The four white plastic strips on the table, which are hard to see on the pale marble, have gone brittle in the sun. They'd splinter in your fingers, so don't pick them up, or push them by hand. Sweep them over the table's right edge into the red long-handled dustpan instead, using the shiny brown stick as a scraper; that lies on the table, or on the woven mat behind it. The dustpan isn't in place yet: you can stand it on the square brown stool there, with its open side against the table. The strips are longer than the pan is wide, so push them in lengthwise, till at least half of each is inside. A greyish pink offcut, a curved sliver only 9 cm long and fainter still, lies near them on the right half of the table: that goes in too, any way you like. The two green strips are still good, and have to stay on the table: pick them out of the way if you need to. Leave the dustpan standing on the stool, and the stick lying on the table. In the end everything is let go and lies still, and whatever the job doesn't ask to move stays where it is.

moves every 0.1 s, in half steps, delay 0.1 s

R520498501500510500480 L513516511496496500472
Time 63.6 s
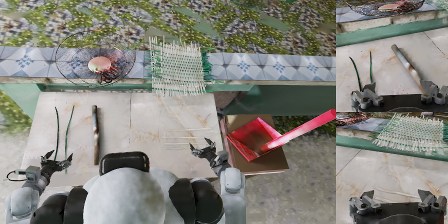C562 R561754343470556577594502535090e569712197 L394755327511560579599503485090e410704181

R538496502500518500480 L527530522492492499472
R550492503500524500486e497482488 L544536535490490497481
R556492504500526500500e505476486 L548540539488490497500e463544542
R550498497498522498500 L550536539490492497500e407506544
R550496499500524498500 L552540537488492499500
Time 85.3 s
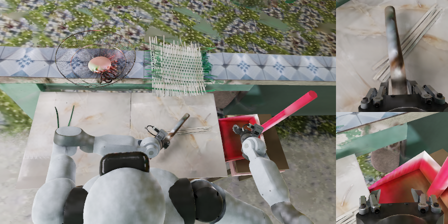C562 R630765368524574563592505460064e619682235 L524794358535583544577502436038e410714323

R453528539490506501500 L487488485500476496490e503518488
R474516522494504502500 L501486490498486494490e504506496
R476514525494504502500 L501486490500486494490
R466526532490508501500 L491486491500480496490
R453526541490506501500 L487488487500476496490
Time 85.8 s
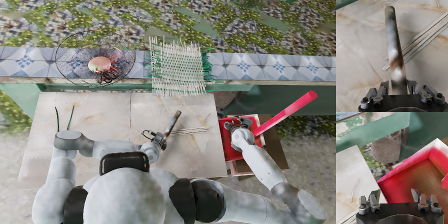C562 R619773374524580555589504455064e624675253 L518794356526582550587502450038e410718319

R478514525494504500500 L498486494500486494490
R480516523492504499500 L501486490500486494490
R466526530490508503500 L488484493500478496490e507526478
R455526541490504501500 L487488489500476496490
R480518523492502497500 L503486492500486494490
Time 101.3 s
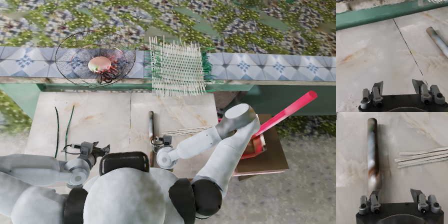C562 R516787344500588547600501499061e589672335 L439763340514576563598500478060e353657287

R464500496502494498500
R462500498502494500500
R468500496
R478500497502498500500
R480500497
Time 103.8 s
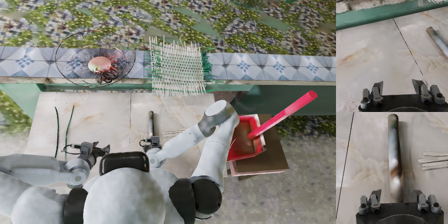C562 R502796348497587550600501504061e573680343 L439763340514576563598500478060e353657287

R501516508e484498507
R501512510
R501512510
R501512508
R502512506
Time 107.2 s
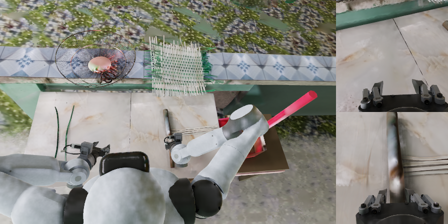C562 R532801356494586550599501510038e596667330 L439763340514576563598500478060e353657287

R578504507
R576504509
R578504509
R578504509
R578504509
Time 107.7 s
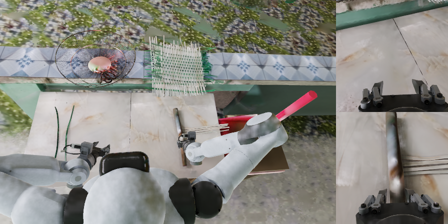C562 R550801358494586550599501510037e607661318 L439763340514576563598500478060e353657287

R578504509
R578504509e538492440
R578504507e536496438
R580504507
R576504507
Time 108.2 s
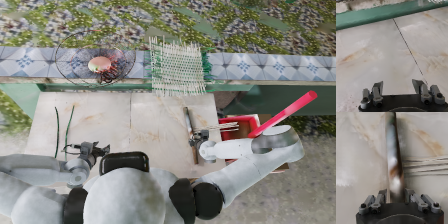C562 R568801361494586550599501510037e615658305 L439763340514576563598500478060e353657287

R574502509
R566502508
R558502508
R534502502
R520502501
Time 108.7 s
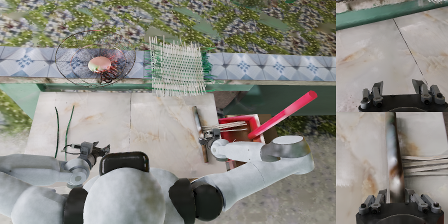C562 R582801363495587550600500510037e619657296 L439763340514576563598500478060e353657287

R512502499
R498502498
R482502495
R478502495e500506504
R478502495e500506502
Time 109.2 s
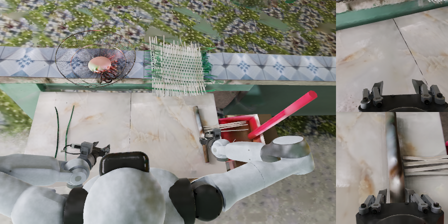C562 R582801363496586550600500509037e619657295 L439763340514576563598500478060e353657287

R482502495
R482502495
R482502495
R484502495
R482502495
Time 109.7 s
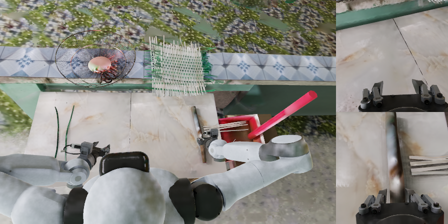C562 R579801362496586550600500509037e619658297 L439763340514576563598500478060e353657287

R486502495
R492502495
R496502498
R498502498
R498502498
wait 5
R500500496500498500523
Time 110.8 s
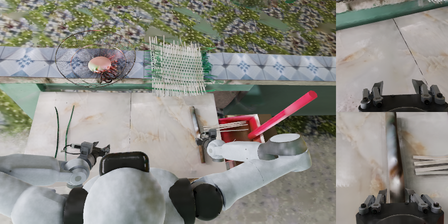C562 R577801362495586550600500510037e619658298 L439763340514576563598500478060e353657287

R500498496500498500523
R500494496500500500516
R500490500
R502484496
R503478492
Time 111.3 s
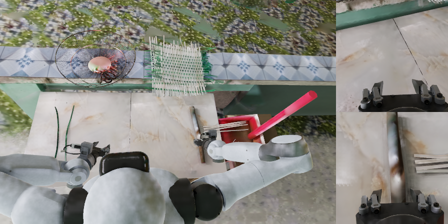C562 R577800360495587549599500510059e620658295 L439763340514576563598500478060e353657287

R501454482
R503442478
R495454488
R491432489e475396538
R497404480e450340565
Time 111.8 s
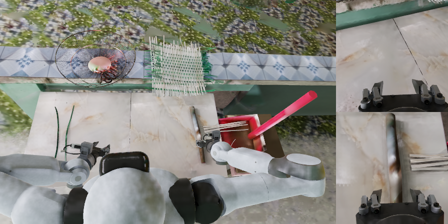C562 R577790355495587549600501509059e623654279 L439763340514576563598500478060e353657287

R506394474
R502398468
R501438484
R498480496
hold
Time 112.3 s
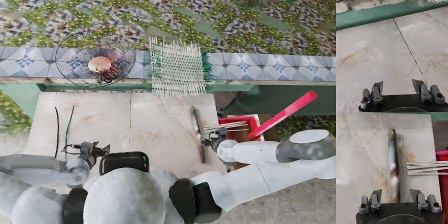C562 R578770350495587550599500510059e611622287 L439763340514576563598500478060e353657287

hold
R500498504
R500498504
hold
hold
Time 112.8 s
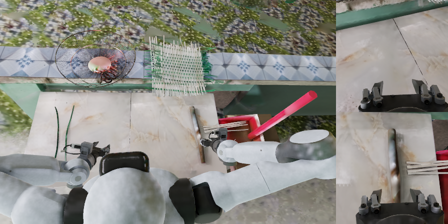C562 R578770350495587550599500510059e611622287 L439763340514576563598500478060e353657287

hold
hold
hold
hold
hold
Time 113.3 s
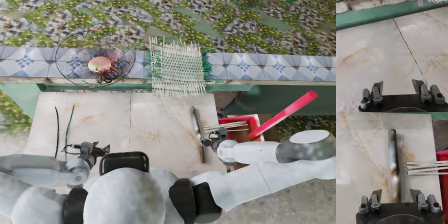C562 R578769350495587550599500510059e611622287 L439763340514576563598500478060e353657287

hold
hold
hold
hold
hold
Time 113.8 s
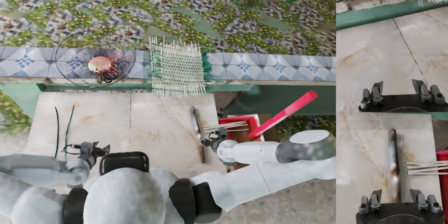C562 R578769350495587550599500510059e611622287 L439763340514576563598500478060e353657287

done
